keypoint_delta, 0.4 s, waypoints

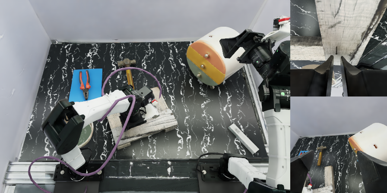R 296 503 499, -24 5 97, 92 34 21, 91. L -78 871 350, 2 100 0, 39 0 -92, 14. Camera 944, 0 86 50, 100 0 0

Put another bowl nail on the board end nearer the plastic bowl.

R500500500 L368477496526500526479499505
